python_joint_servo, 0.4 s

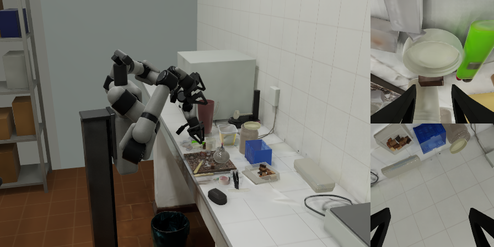R joints 43 74 126 -137 31 -39 -90, 277 -251 383, 78 4 -63, 29 86 41, 89. L joints -66 47 -80 -108 -92 -40 -20, 411 57 40, 32 -28 -91, 63 77 -2, 40. Camera -368 -1632 814, 35 87 -34, 93 -38 0
right.servo_j([0.742, 1.292, 2.196, -2.388, 0.549, -0.678, -1.580])
right.gripper.move(0.089)
left.servo_j([-1.160, 0.816, -1.395, -1.887, -1.603, -0.703, -0.354])
left.gripper.move(0.040)

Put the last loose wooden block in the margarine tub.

left.servo_j([-1.146, 0.810, -1.394, -1.877, -1.616, -0.685, -0.350])
left.gripper.move(0.042)
